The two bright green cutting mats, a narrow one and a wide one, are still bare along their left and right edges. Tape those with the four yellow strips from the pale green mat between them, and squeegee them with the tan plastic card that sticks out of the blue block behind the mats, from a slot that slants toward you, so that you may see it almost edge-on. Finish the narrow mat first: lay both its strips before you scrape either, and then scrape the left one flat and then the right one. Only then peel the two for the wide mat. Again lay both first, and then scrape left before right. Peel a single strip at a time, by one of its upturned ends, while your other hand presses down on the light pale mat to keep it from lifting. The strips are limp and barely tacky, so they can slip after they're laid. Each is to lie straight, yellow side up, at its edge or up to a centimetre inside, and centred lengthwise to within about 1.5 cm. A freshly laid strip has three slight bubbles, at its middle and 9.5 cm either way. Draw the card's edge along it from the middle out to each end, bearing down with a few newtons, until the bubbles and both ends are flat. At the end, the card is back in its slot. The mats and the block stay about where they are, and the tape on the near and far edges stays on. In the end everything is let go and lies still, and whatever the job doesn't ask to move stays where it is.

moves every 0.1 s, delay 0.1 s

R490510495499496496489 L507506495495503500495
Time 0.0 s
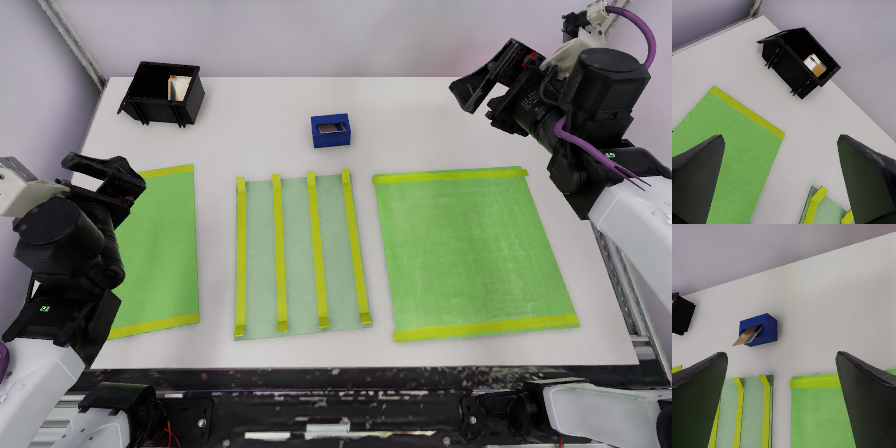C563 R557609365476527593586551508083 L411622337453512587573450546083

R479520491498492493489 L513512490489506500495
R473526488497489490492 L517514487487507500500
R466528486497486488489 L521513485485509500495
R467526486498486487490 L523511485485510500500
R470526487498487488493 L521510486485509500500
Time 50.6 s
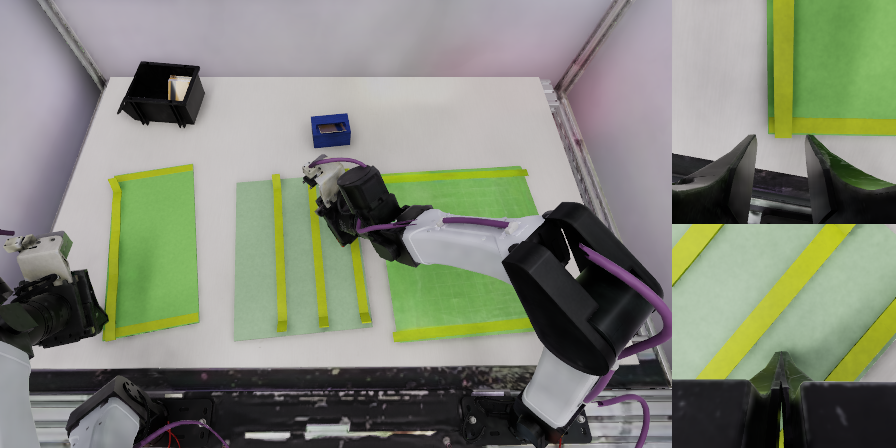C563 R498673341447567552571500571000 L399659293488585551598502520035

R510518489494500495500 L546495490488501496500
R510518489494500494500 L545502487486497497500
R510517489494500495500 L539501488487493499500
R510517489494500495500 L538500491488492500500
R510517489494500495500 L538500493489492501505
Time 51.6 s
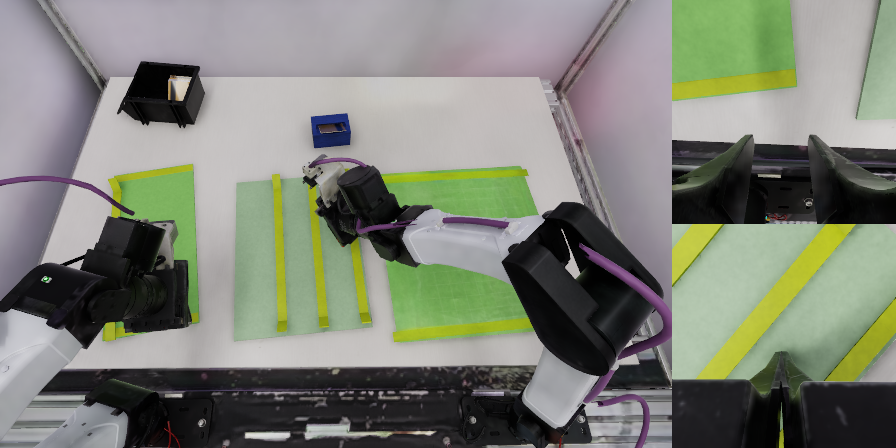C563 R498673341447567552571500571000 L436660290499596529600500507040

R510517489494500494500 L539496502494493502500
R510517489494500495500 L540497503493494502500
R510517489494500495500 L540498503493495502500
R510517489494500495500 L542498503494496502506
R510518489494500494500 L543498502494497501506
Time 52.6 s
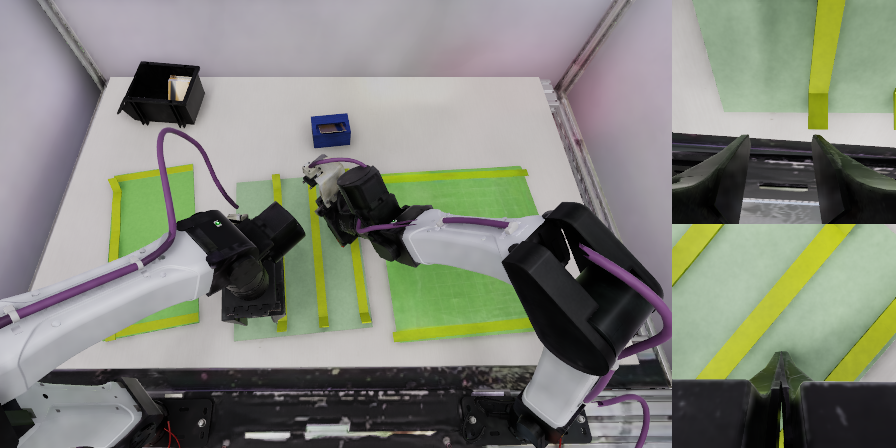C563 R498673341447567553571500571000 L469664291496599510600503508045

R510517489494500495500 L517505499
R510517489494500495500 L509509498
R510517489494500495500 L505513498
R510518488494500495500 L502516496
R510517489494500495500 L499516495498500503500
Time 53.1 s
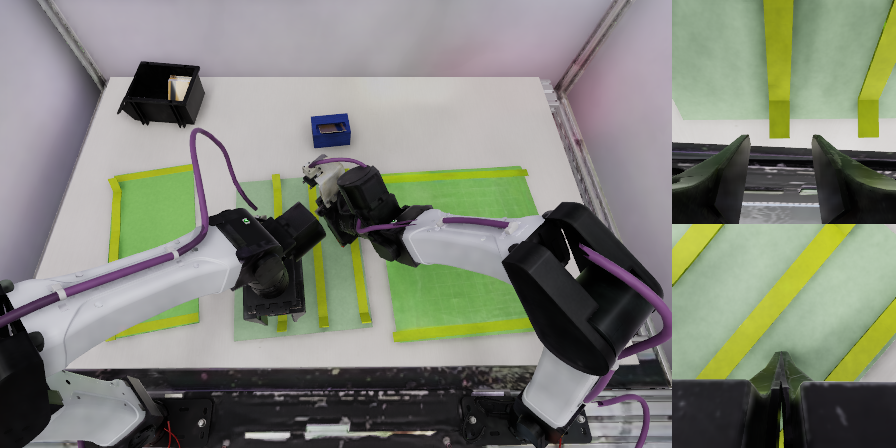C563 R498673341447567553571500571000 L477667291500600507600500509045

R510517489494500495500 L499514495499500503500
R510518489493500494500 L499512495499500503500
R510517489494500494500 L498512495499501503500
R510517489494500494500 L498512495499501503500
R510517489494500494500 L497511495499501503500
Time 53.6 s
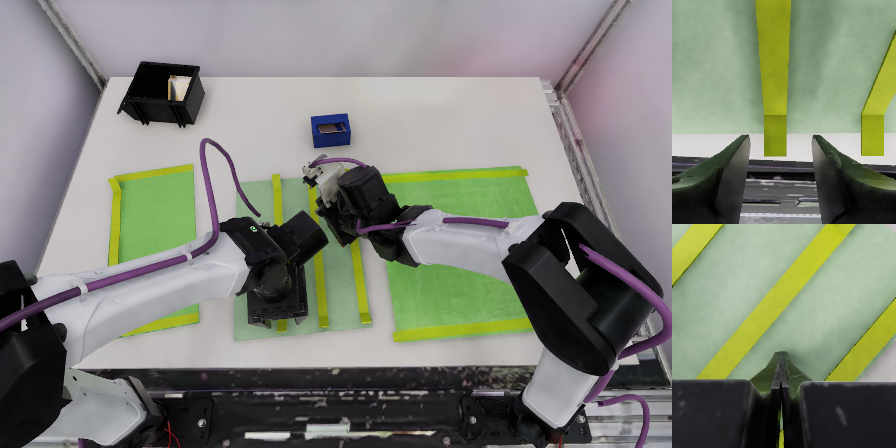C563 R498673341447567553571500571000 L478671291500600507600500510045

R510517489494500494500 L497507495499501503500
R510517489494500494500 L496505495499501503500
R510517489493500495500 L496503496499501504500
R510517489494500494500 L496503495498501504500
R510517489494500494500 L495503495498501504500
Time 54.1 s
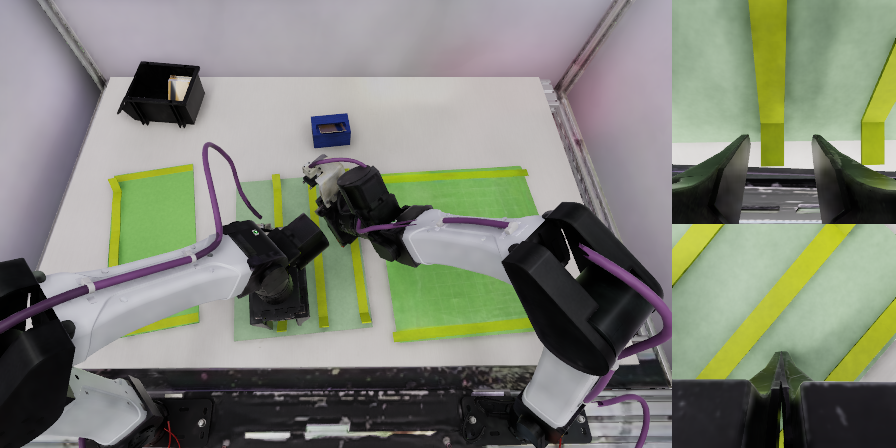C563 R498673341447567553571500571000 L478673291500600507600499510045

R510517489494500494500 L495502495498501504500
R510517489494500494500 L495501495499501503500
R510517489494500495500 L496500496499500503500
R510518489493500494500 L496500497
R510517489493500494500 L496500498
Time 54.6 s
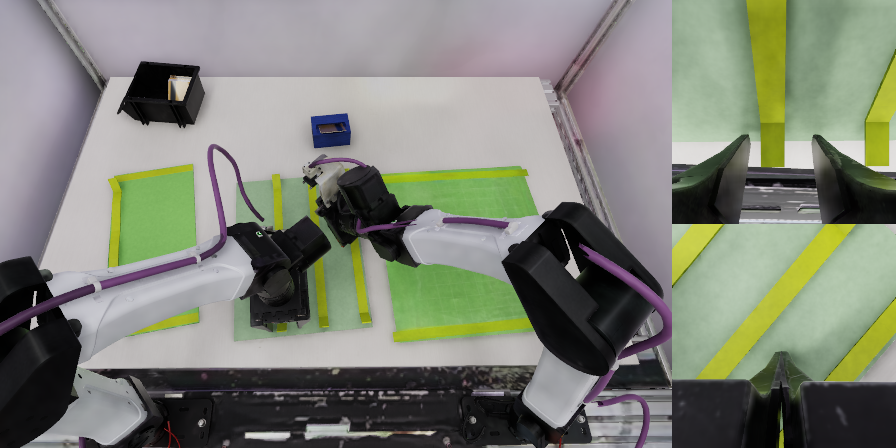C563 R498673341447567553571500571000 L478674290499600506600500509045

R510518489493500494500 L497500500
R510517489494500494500
R510517489494500495500
R510517489494500494500
R510517489494500494500
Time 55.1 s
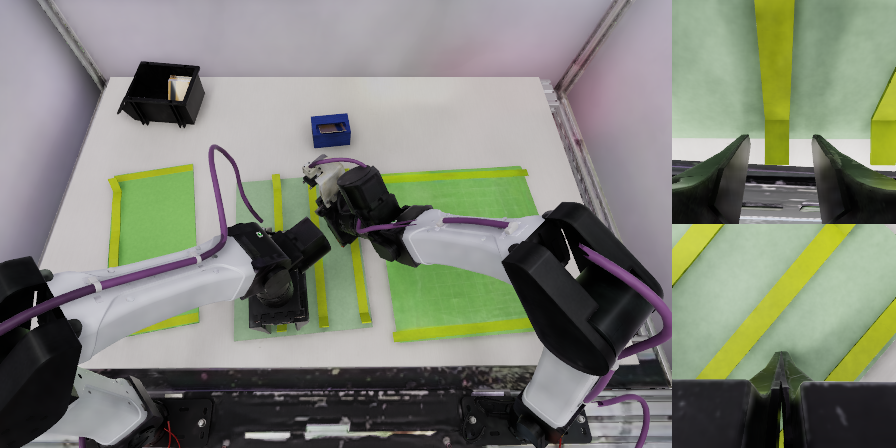C563 R498673341447567553571500571000 L477674289498600505600502509045

R510517489494500494500
R510517489494500495500 L500500501500500500461
R510517489493500495500 L501500501500500500461
R510518489493500494500 L501500501500500500473
R510517489494500494500 L501499501500500499491
R510517489494500495500 L501499501500500499491
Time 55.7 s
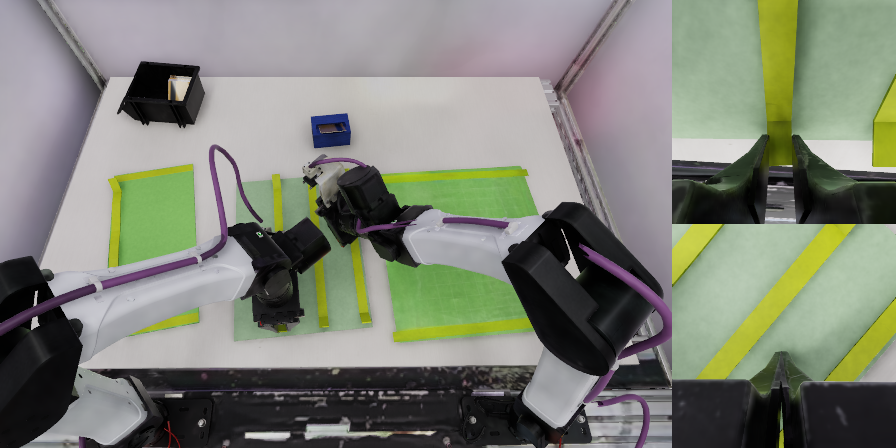C563 R498673341447567553571500571000 L477674289497600505600502509016

R510518489493500494500 L501499501500500499491
R510517489493500494500 L501494500
R510517489494500495500 L501490500
R510517489494500494500 L501480504503501500490
R510518489493500494500 L501470508506500500490
R510517489494500494500 L500455516513500500490
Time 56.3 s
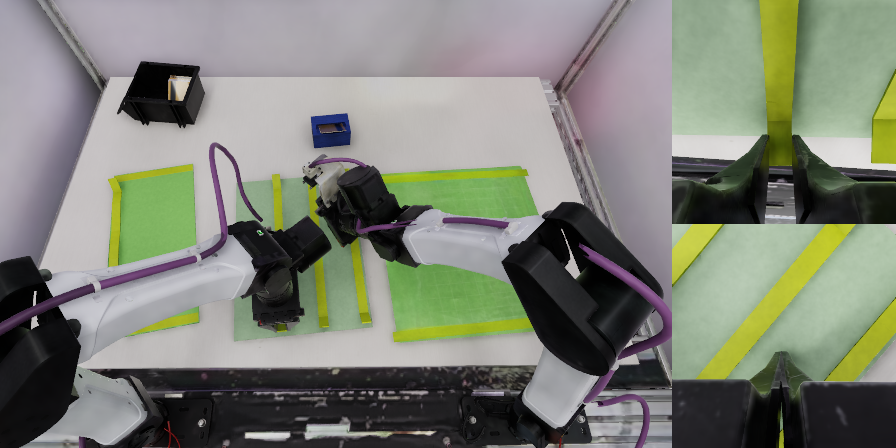C563 R498673341447567553571500571000 L477672290496600505600503509016

R510518489494500494500 L499443524521500500490
R510518489493500494500 L497434534526500500490
R510517489494500495500 L496431536527500501490
R510517489494500495500 L495434544529500501490
R510517489493500494500 L494437549530501502490
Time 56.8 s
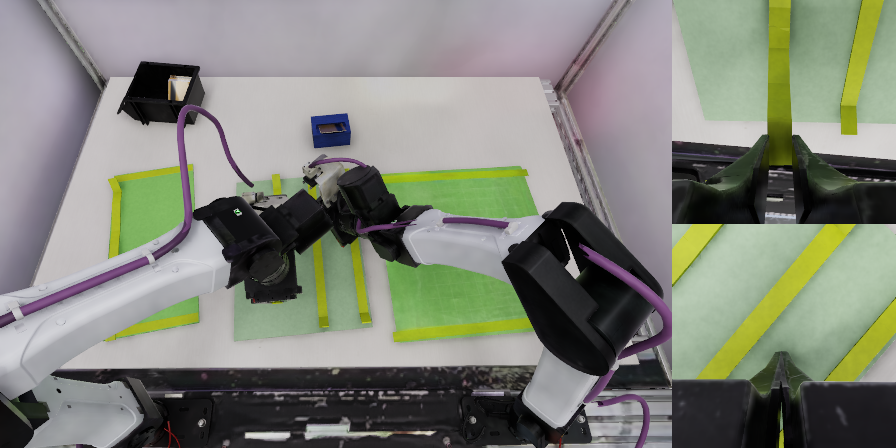C563 R498673341447567553571500571000 L477654300495596527599503510016

R510518489493500494500 L493438552530501502490
R510517489494500494500 L492435555531501503490
R510517489494500495500 L492431557532501502490
R510517489494500494500 L489430559534501503490
R510518489493500494500 L489431562532501503490
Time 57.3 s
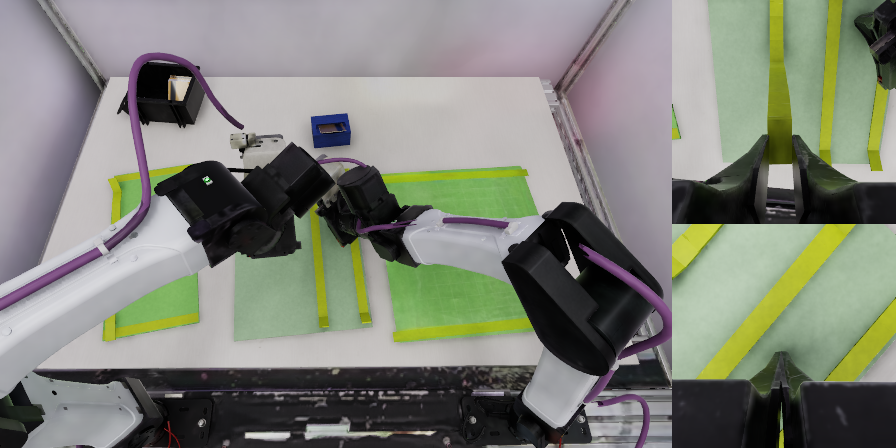C563 R498673341447567553571500571000 L476635317493583556600503509016

R510517489494500495500 L491446548525501501490
R510518489493500494500 L493444551524500500490
R510518489493500494500 L495445556523500500490
R510517489494500494500 L495439565524501500490
R510517489494500495500 L498449555521500500490
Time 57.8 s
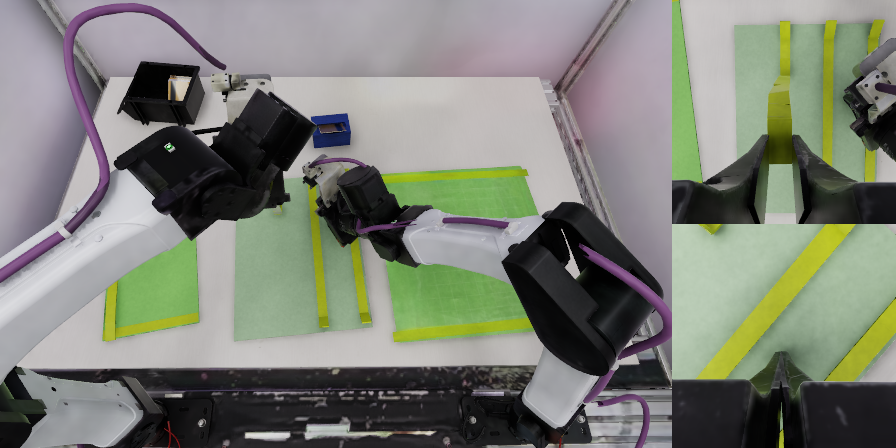C563 R498673341447567553571500571000 L473620334491568573600503509016

R510517489494500495500 L496451544518500500490
R510518488493500494500 L496453534514501501490
R510517489493500494500 L489448532512500500490
R510517489493500494500 L481445531511499499490
R510518489494500494500 L470460525508499500490
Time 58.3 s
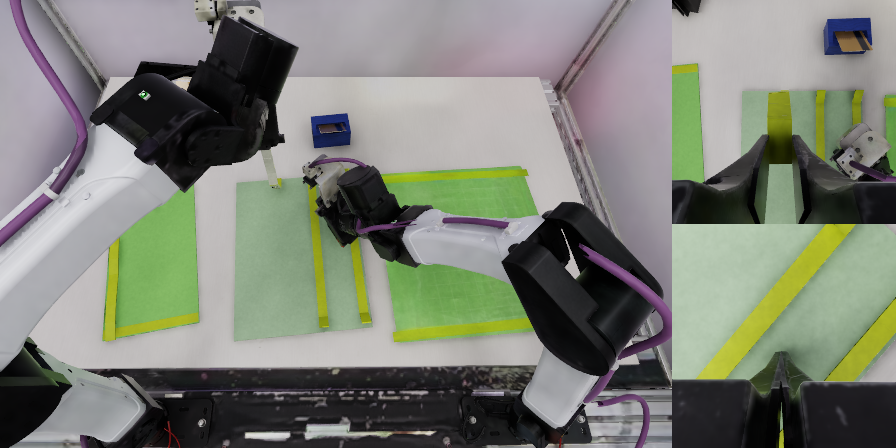C563 R498673341447567553571500571000 L472607348491557582600502509016

R510517489494500495500 L465476520505500500490
R510517489494500495500 L462489518502501501490
R510517489493500494500 L461489518503501500490
R510518489493500494500 L469488515504502499490
R510517489494500494500 L470486515506503498490
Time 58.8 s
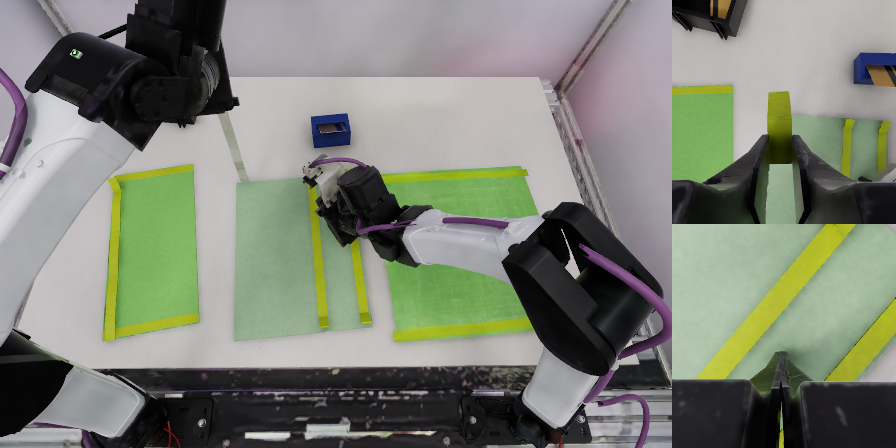C563 R498673341447567553571500571000 L457600357485555582599504516016

R510517489494500494500 L469482516507503497490
R510517489493500495500 L464479519508503497490
R510517489493500495500 L473476515509503497490
R510517489494500494500 L475475516510503497490
R510517488494500494500 L475475517510504498490
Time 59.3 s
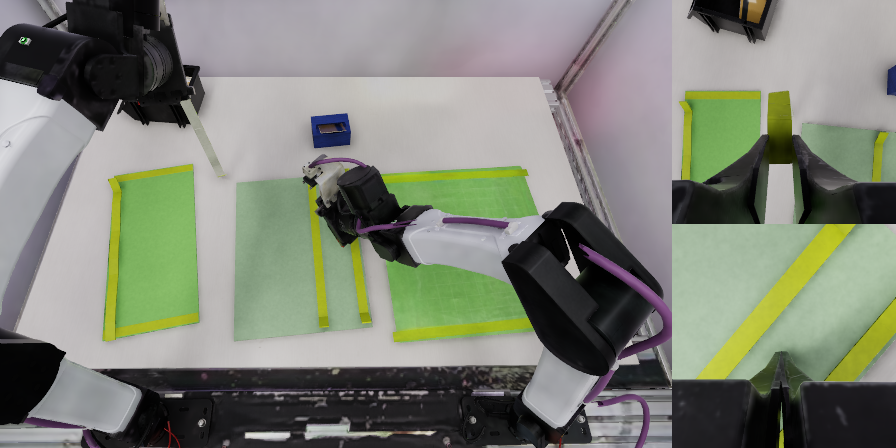C563 R498673341447567553571500571000 L441602362481558579598505520016

R510517489493500495500 L473474519510503498490
R510517489493500495500 L468474520511502498490
R510517489493500495500 L474474521511503498490
R510517489494500495500 L481475521511504498490
R510517488493500495500 L489476519510504499490
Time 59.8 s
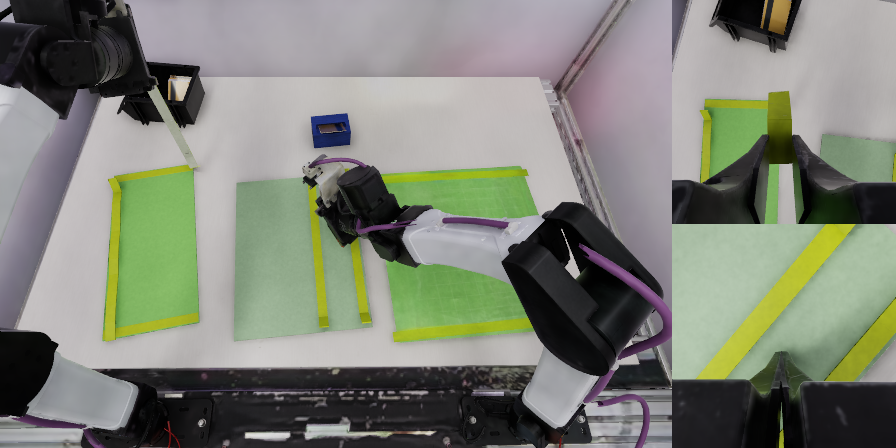C563 R498673341447567553571500571000 L428601366480558579598504522016

R510517489494500495500 L492477518510504499490
R510517489493500495500 L493477517510504500490
R510517489493500495500 L492477516510503500490
R510517489493500495500 L491477516510502500490
R510517489494500495500 L492477516510502500490
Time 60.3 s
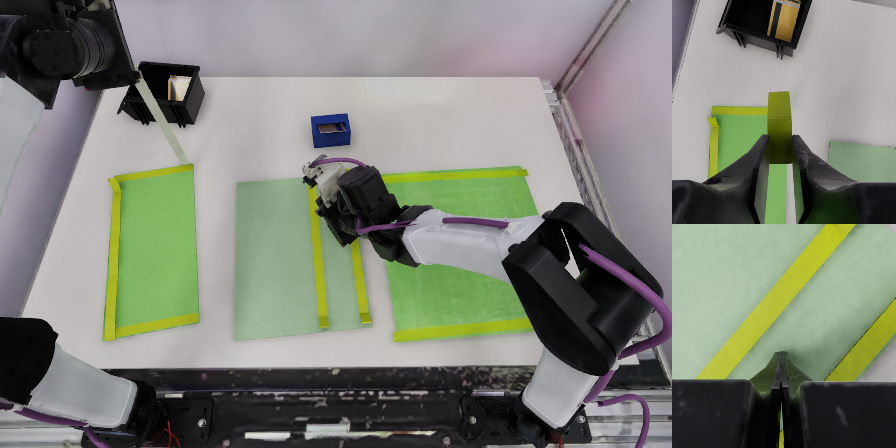C563 R498673341447567553571500571000 L424601368481558579598503521016

R510517489493500495500 L493477515510503499490
R510518489493500494500 L493478515510503499490
R510517489494500495500 L493478514510503500490
R510517489494500495500 L496477513510503500490
R510517489493500495500 L499477513510503500490
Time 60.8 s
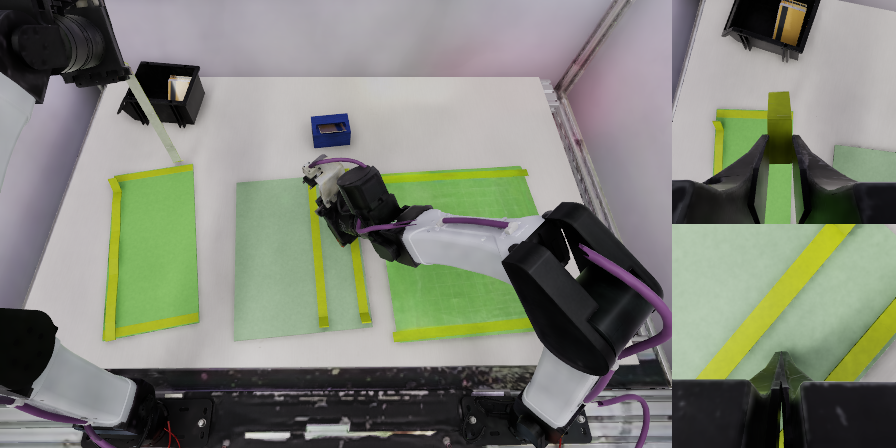C563 R498673341447567553571500571000 L420601370481558579598503522016

R510518489493500495500 L501477512510503500490
R510517488493500495500 L501477512510502500490
R510517489494500495500 L500478511510502500490
R510517489494500495500 L500478511510502500490
R510518489493500494500 L500480510509502500490
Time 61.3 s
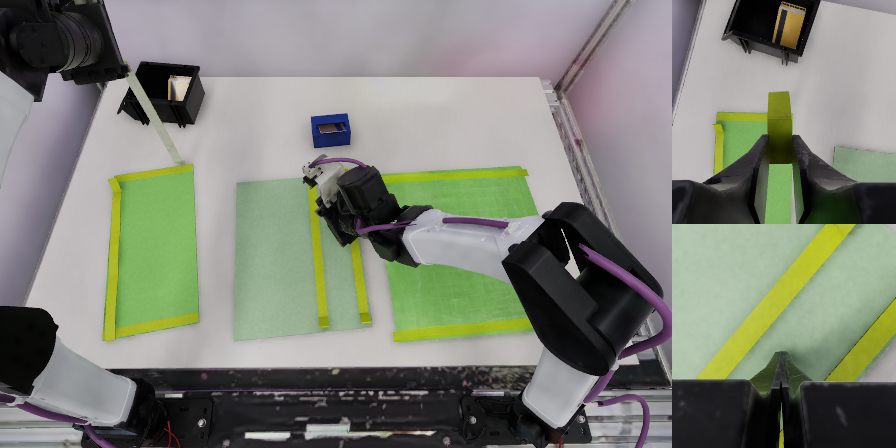C563 R498673341447567553571500571000 L420600371481557580598502521016

R510518489493500494500 L500483508508502500490
R510517489493500495500 L500487505505501500490
R510517488493500495500 L500493502503500500490
R510517489493500494500 L500496499
R510518488493500494500
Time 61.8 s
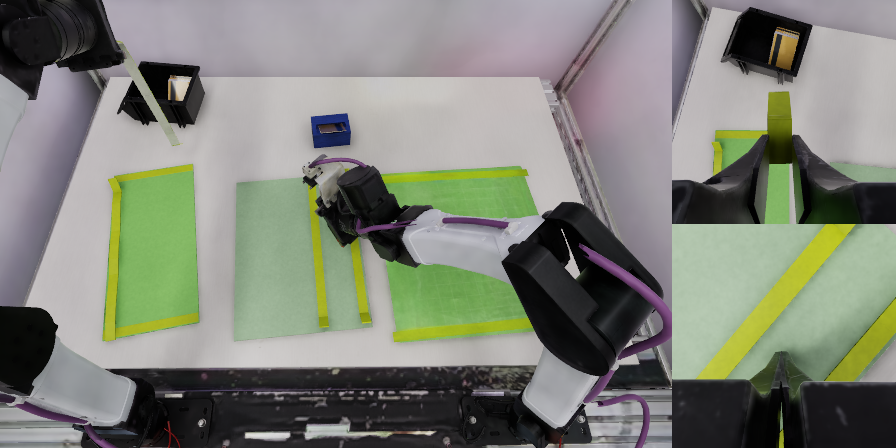C563 R498673341447567553571500571000 L420595373483551585598501519016

R510517489494500495500 L500501498
R510517489493500495500 L500501497
R510518489493500494500 L500501497
R510518489493500494500 L500502498
R510517489494500495500 L500501498
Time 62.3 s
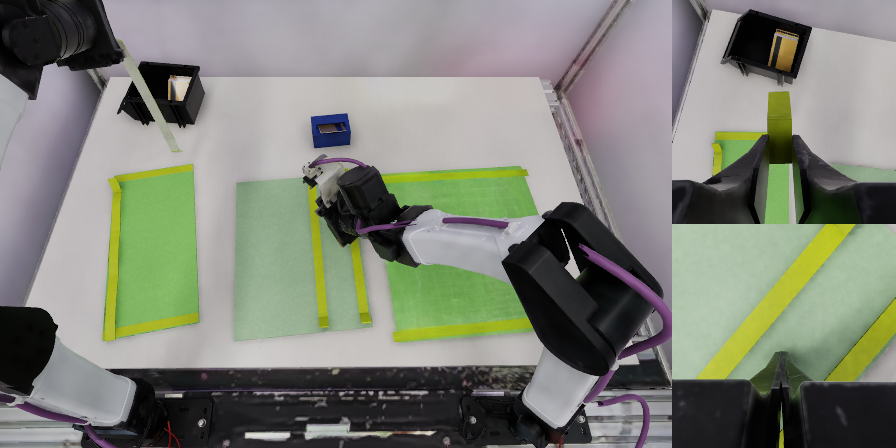C563 R498673341447567553571500571000 L420595374483550585598501520016

R510517489493500495500 L500502498
R510518489493500494500 L500502498
R510517489493500494500 L501502498
R510517489494500495500 L501502498
R510517489494500495500 L501502498
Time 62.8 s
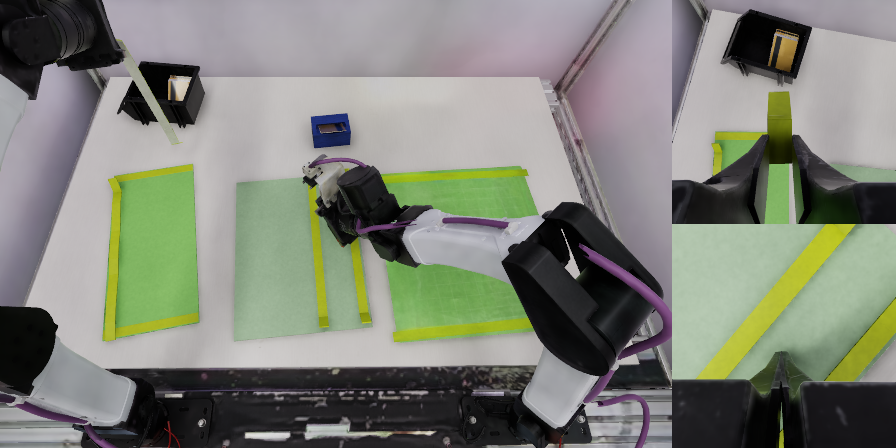C563 R498673341447567553571500571000 L420595374483550585598501520016

R510517489493500495500 L500502498
R510517489493500494500 L500501498
R510517489493500494500 L500501498
R510517489493500495500 L501501498
R510517489493500495500 L500502498
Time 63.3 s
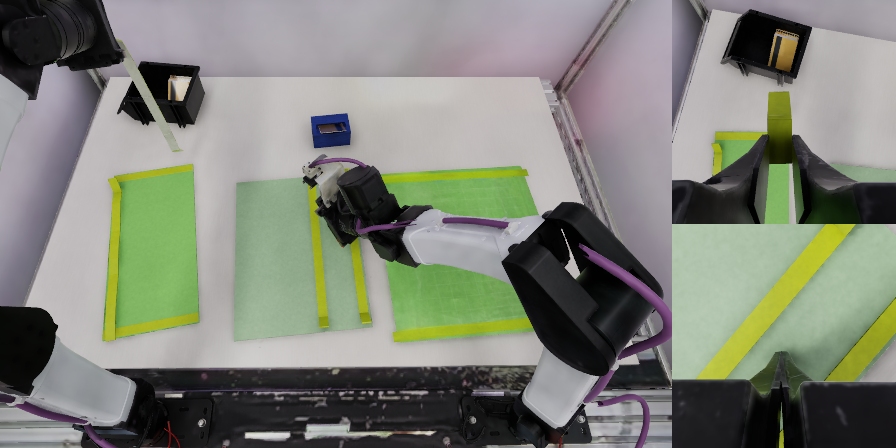C563 R498673341447567553571500571000 L420595374483550585598501520016

R510517489493500495500 L500501498
R510503489493500494500 L499508498
R510487489494500495500 L499515499
R510484489494500495500 L499515500
R512470489495500495500 L499513501
